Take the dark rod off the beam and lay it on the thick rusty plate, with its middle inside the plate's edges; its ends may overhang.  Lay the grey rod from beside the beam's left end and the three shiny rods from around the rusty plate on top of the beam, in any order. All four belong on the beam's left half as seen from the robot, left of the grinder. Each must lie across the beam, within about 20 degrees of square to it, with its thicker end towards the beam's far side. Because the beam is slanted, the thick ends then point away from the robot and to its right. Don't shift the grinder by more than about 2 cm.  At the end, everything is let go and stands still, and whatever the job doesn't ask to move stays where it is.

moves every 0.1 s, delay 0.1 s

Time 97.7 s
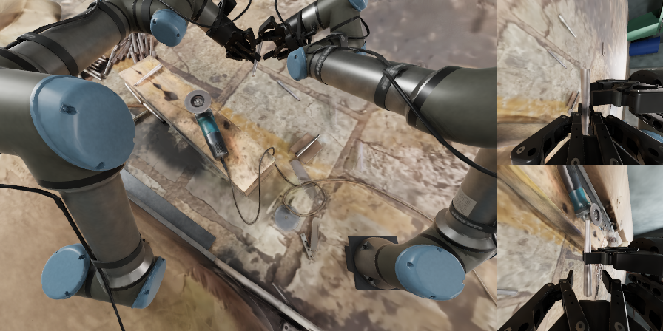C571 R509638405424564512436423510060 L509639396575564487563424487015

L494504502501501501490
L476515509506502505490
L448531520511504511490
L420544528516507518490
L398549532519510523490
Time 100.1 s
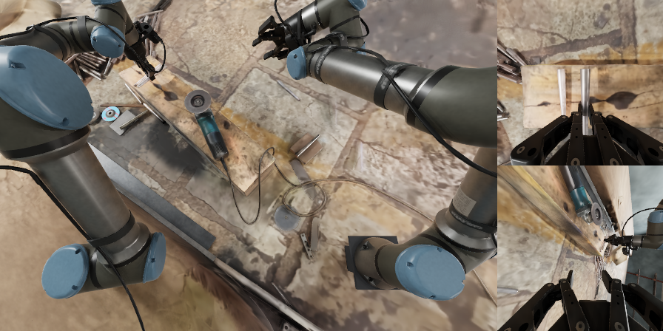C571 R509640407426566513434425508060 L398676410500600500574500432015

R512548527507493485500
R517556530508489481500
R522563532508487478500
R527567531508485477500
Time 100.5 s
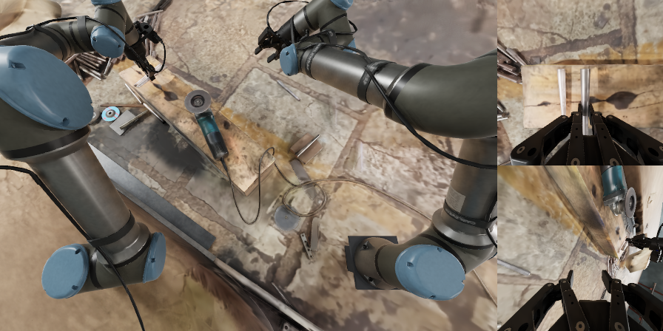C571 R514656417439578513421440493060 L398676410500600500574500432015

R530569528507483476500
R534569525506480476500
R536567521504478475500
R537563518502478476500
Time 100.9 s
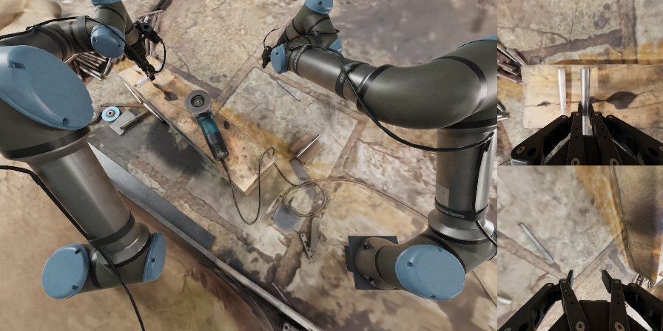C571 R526683428466594509411471465060 L398676410500600500574500432015

R537557514500478478500
R535551510498479480500
R533544507497481483500
R528536505497484486500
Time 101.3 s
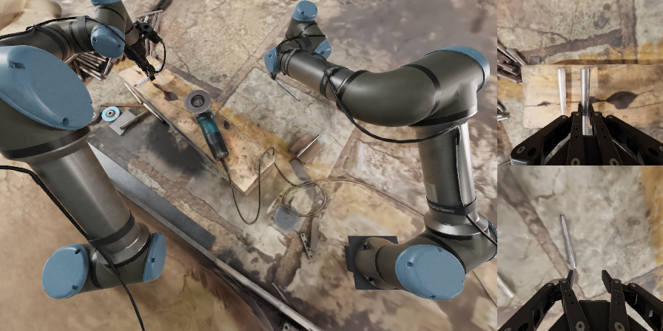C571 R539701433490600503419494442060 L398676410500600500574500432015

R521527503498488490500
R514517501498492493500
R507509500499497497500
R502505500
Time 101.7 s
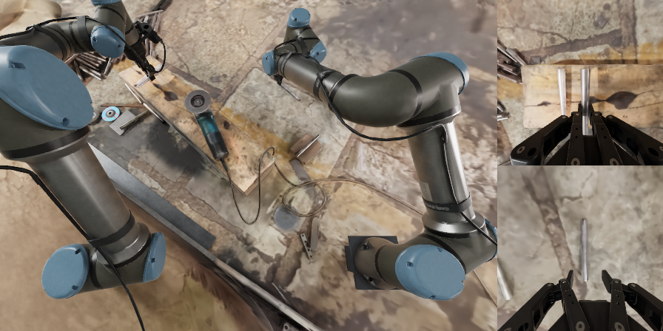C571 R544708434500600500426500433060 L398676410500600500574500432015

R501504499
R501504499
R501503499
R501503499
R501502499
R501502499
R501502499
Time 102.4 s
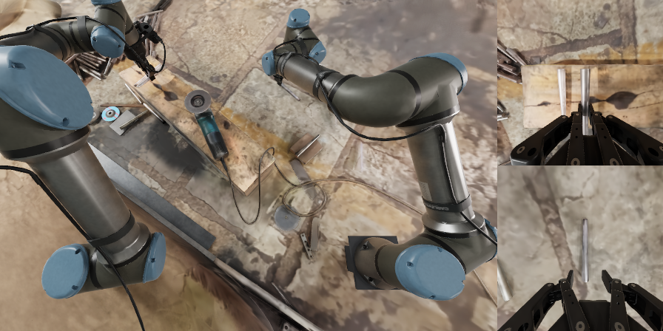C571 R544708434500600500426500433060 L398676410500600500574500432015

hold
hold
hold
hold
R501503500500500500478 L500503500
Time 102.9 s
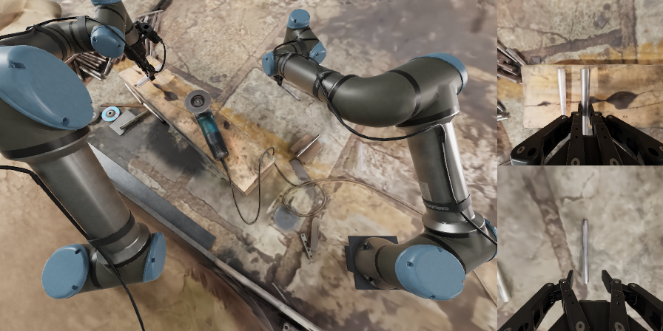C571 R544709433500600500426500433060 L398676410500600500574500432015

R502506499500500500478 L500506500
R502508499500500500479 L500508500
R502507499500500500495 L500509499
R502507499 L500509499
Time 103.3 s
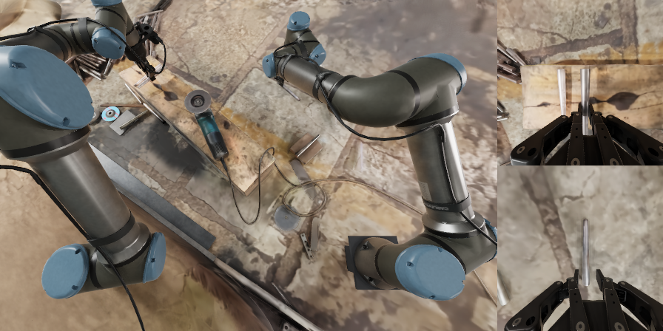C571 R545711433500600500426500433038 L398677410500600500574500432015

R502506499 L500508499
R501506499 L500508500
R501505499 L500507500
R501504499 L500507500
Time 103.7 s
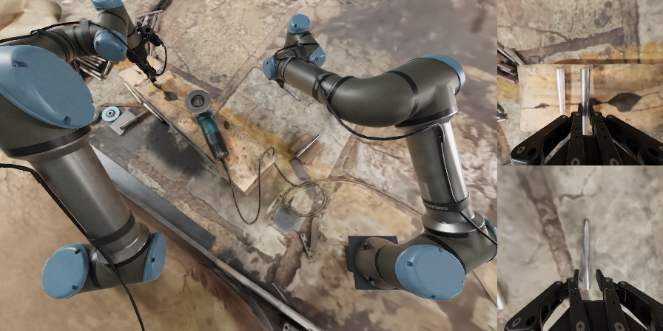C571 R546713433500600500426500433038 L398679410500600500574500432015

R501504499 L500506499
R501503499 L500506499
R501503499 L500506499
R501502500 L500505500
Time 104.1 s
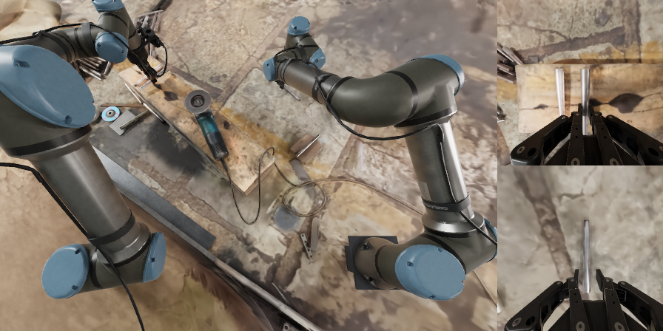C571 R546715432500600500426500433038 L398680410500600500574500432015

R501502500 L500505499
R501503500 L500505500
R500502500 L500505500
R500502500 L500505500
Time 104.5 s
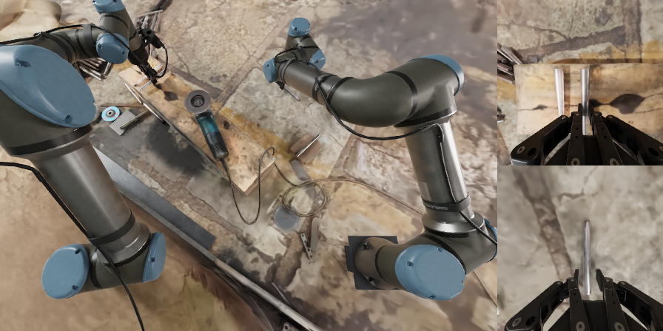C571 R546716432500600500426500433038 L398681410500600500574500432015

R500502500 L500504500
R501503499 L500505500
R501503499 L500506499
R501502499 L500506499
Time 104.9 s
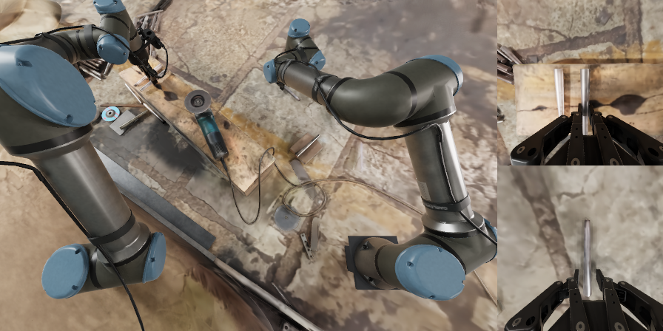C571 R547717432500600500426500433038 L398682410500600500574500432015

R500502500 L500505499
L500504500
L500504500
L500503500
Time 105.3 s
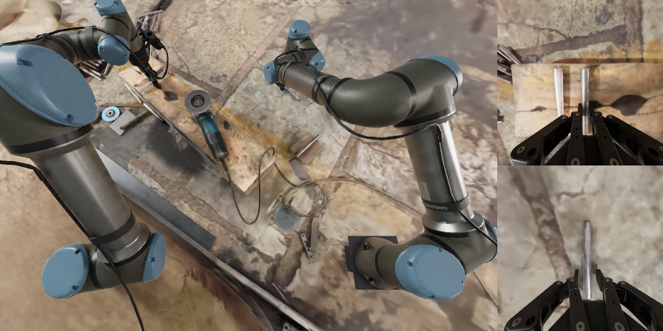C571 R547717432500600500426500433038 L398683410500600500574500432015

hold
hold
R500500500500501500462 L500501500500500500523
R500500500500501500462 L500500500500500500523
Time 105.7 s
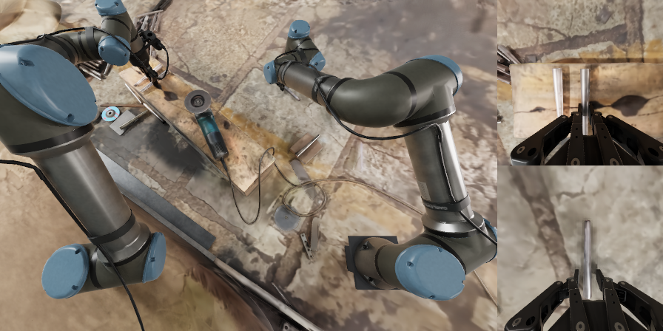C571 R547717432500600500426500433037 L398683410500600500574500432015

R500499500500501500464 L500500500500500500523
R500499500500500500480 L500500499500500500515
R500499500500500500483
R500499500500500500483
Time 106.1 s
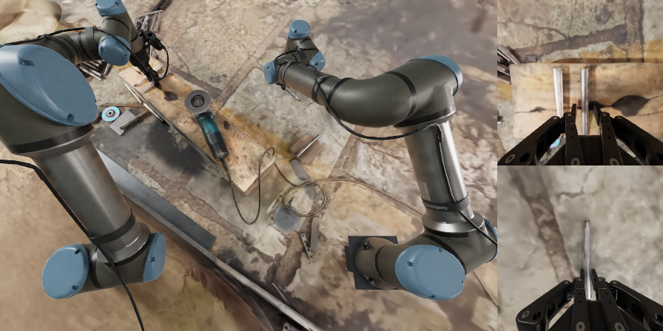C571 R547717432500600500425500434017 L398683410500600500574500432038

R500496500500500500483 L500494500
R500492500 L500490500
R500488500 L500486500
R500486501 L500485501
R500486501 L500484501
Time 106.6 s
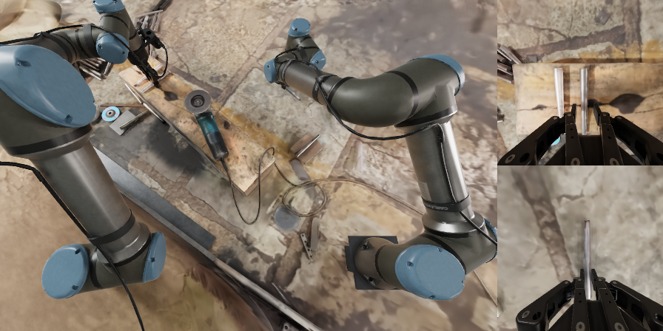C571 R547715432500600500425500434017 L398681410500600500574500432038

R500487501 L500484501
R500490501 L500489500
R499493502 L500495500
R500496501
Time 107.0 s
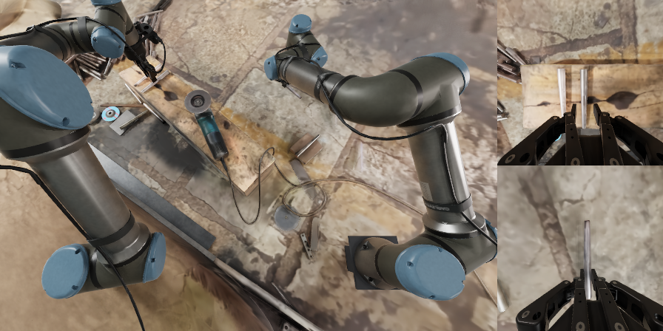C571 R547712432500600500425500434017 L398676410500600500574500432038

R500497501
R500497501
R499497501
R499498501
hold
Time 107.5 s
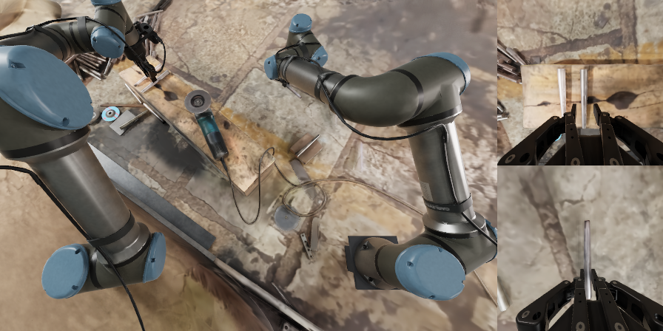C571 R547712432500600500425500434017 L398676410500600500574500432038

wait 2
R498497500500501501490
R492489500501505504490
R483477499502511509490
R475465496502517514490
R468454494502521518490
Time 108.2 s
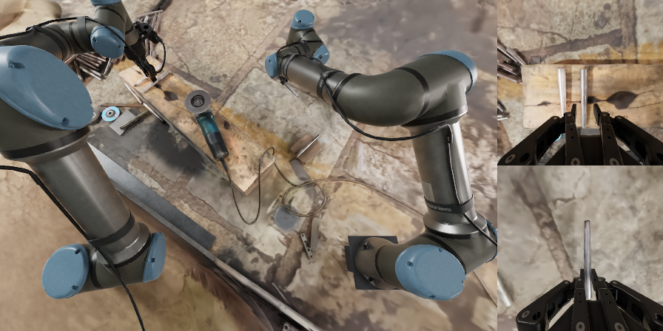C571 R543706432493600502420495440017 L398676410500600500574500432038

R464444491501523521490
R462435488499524524490
R462428483497524526490
R464423479494524527490
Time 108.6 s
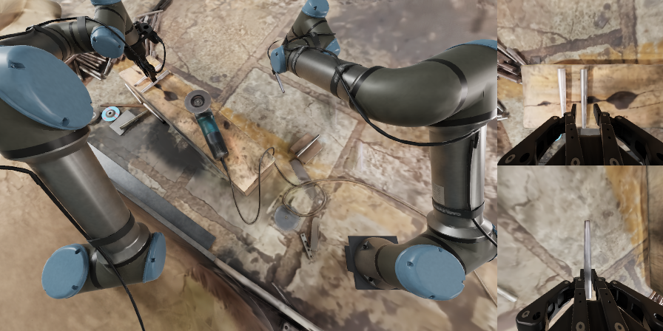C571 R529684428467594508411471466017 L398676410500600500574500432038

R467421475493522527490
R471422472491519526490
R476427470491515524490
R481435470490512522490
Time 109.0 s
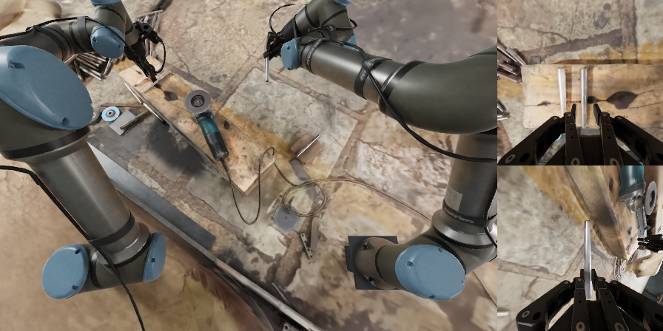C571 R517655419440579512420440493017 L398676410500600500574500432038

R486445473491509518490
R491459478492507513490
R495475486495504508490
R498491493498502503490
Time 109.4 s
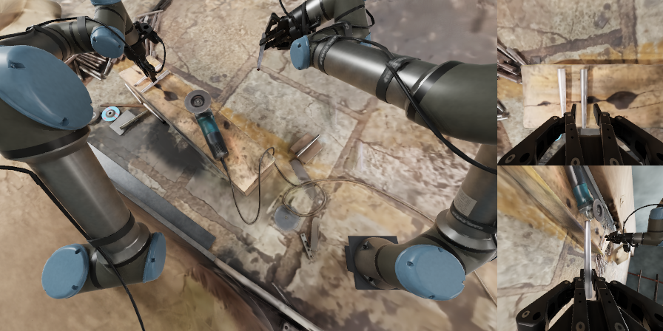C571 R512635409425565512436424510017 L398676410500600500574500432038

R500499498
hold
hold
hold
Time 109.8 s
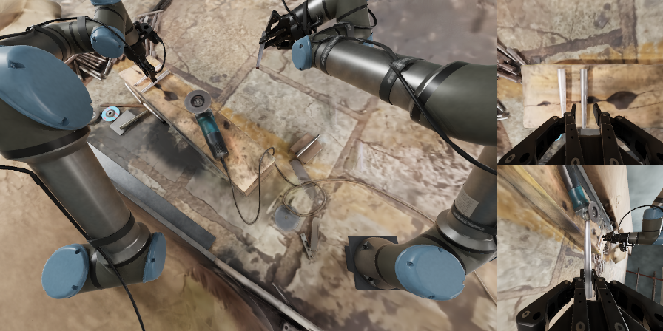C571 R512634409425564513436424510017 L398676410500600500574500432038

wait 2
L508498501500499498500
L529494504500496493500
L561487507500492487500
L591479507499487480500
L613471504497484475500
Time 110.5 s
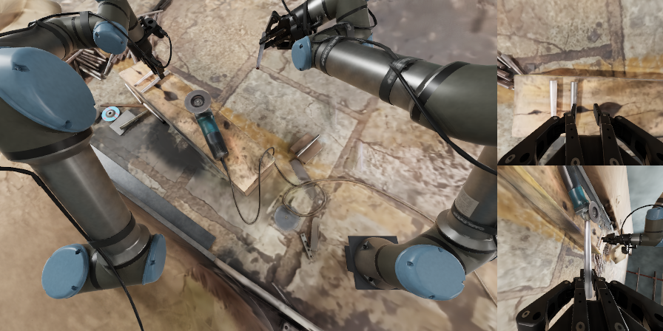C571 R512635409425565512436424511017 L411673412511599501578492438038

L628461498493482472500
L635450491490482471500
L635442484485483470500
L627438478482484471500
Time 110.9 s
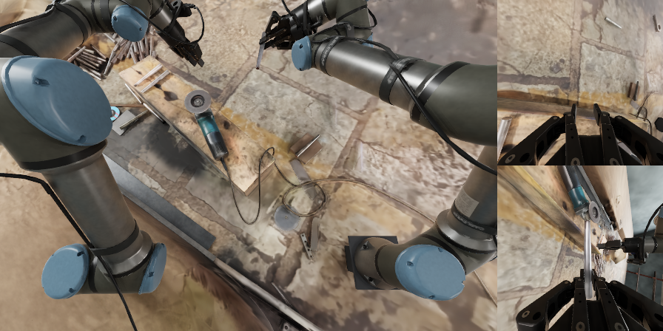C571 R512635409425565512436424511017 L458657411545589499581459458038

L613437475481487475500
L594445473482490479500
L570455478485493484500
L543471485489496490500
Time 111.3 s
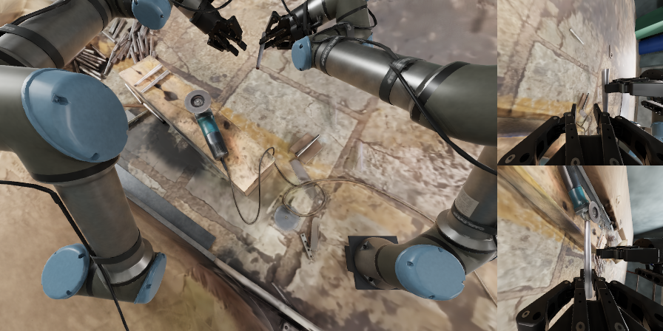C571 R512635409425565512436424511017 L501633402573567489566426486038

L519487494495498496500
L505499498
L501502500
hold
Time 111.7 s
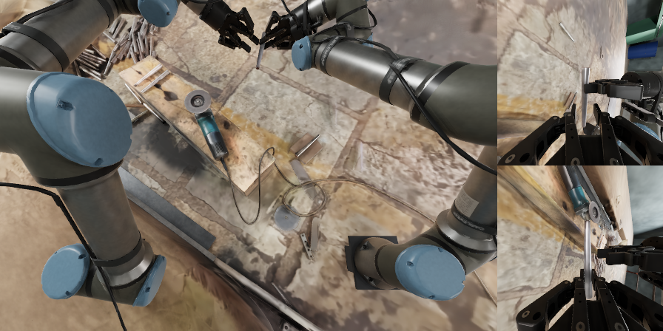C571 R512635409425565512436424511017 L505629400576564488563423490038

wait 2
L503503500
L506505499
L507507499
L506507499
L505507499
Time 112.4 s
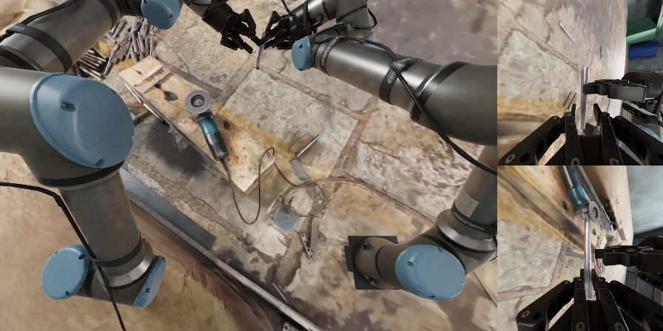C571 R512635409425565512436424511017 L507631400576564488563423490038

L505506499500501500500
L505506499
L504506499
L504505500
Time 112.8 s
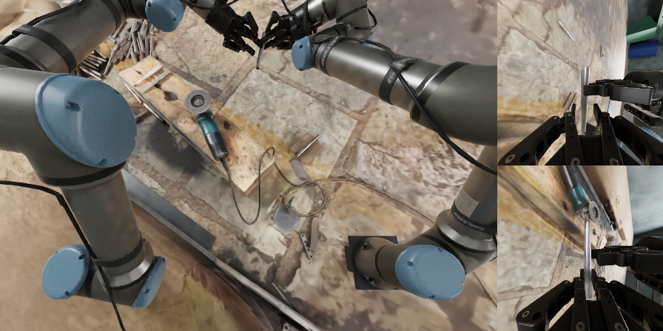C571 R512635409425565512436424511017 L509632400576564488563423489038

L503505499
L503504500
L502504500
L503504500
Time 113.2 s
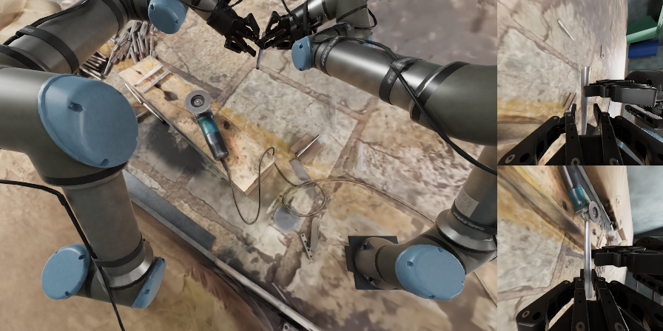C571 R512635409425565512436424511017 L510633399576564488563423489038

L502504500
L502504499501500500500
L502504499
L503504499
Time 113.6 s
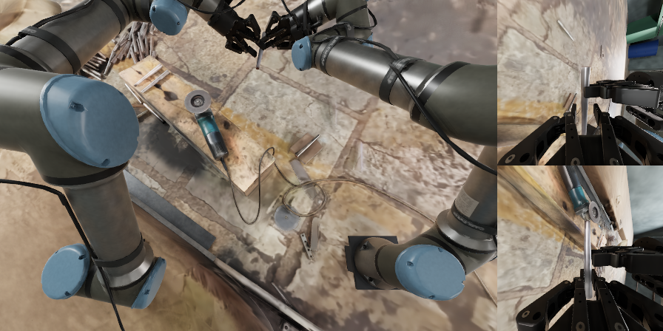C571 R512635409425565512436424511017 L511634399576564488563423488038

L502501500
L502502500
L502503500
L503504500
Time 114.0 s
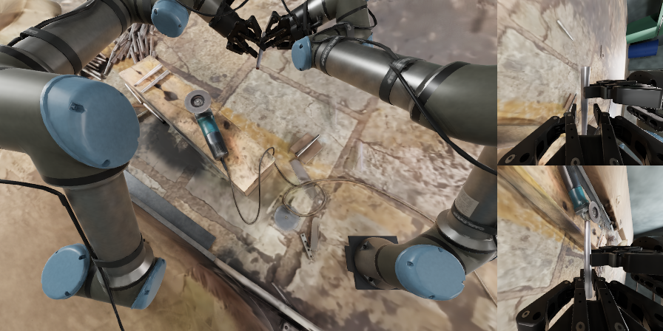C571 R512635409425565512436424511017 L511634399576564488563423488038

L502504500
L502504499
L501503500
L500503500
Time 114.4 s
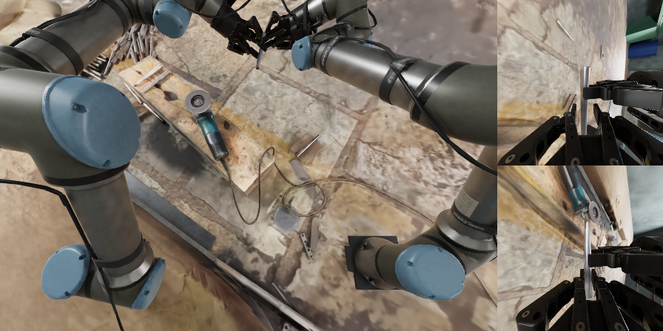C571 R512635409425565512436424511017 L512634399576564488563423488038

L500503500
L500502500
L500502500
hold
hold
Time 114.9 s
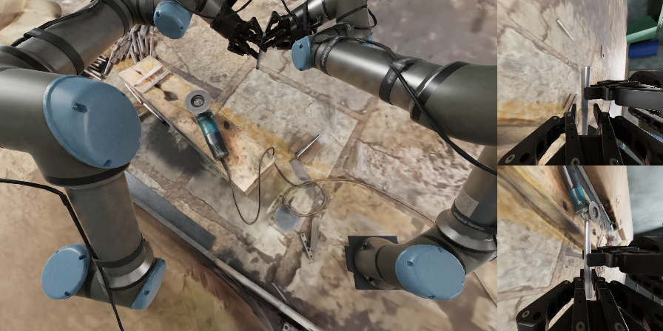C571 R512635409425565512436424511017 L512635399576564488563423488038

L500500500500500500462
L500500500500500500462
L500500500500500500462
L500500500500500500477
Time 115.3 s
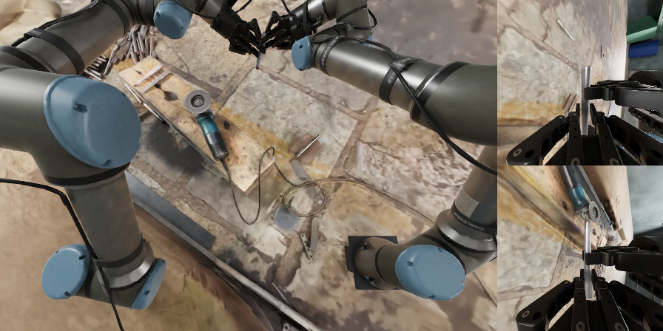C571 R512635409425565512436424511017 L512635399576564488563423488015

L500499500500500500485
L500499500500500500485
L500500500500500500485
hold
R500500500500500500540
R500500500500500500540
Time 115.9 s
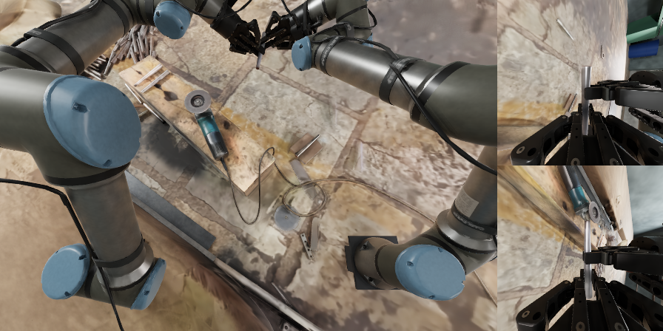C571 R512635409425565512436424511017 L512635399576564488563423488015

R500500500500500500540
R500500500500500500532
R500500500500500500520
R500500500500500500508
